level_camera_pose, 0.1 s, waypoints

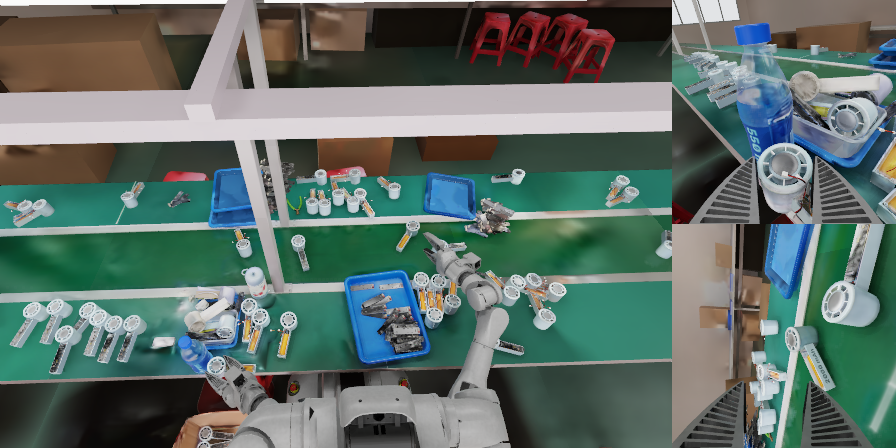R 359 1090 793, -31 38 87, 13 93 -35, 64. L -377 1173 352, -71 43 56, 65 9 75, 60. Camera 1242, 0 78 63, 100 -1 0
R590772448469538587513593465064 L406793338429543556565509575060

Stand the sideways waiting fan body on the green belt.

R590772448469538587513593465065 L407786337429543556565510575050
